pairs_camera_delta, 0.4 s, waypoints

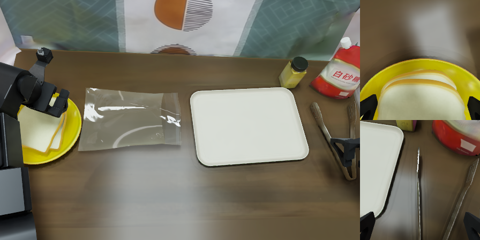R 426 44 752, -24 -30 92, 96 -21 18, 99. L -339 -47 769, 0 19 98, 95 30 -5, 99. Camera 760, 8 -42 -90

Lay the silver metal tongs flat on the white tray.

R: position x=+0 y=+0 z=+0 rotation rx=+0.0 ry=+0.0 rz=-0.1 grip=+1 | L: position x=+21 y=-6 z=-30 rotation rx=+12.2 ry=+4.4 rz=-0.7 grip=+1
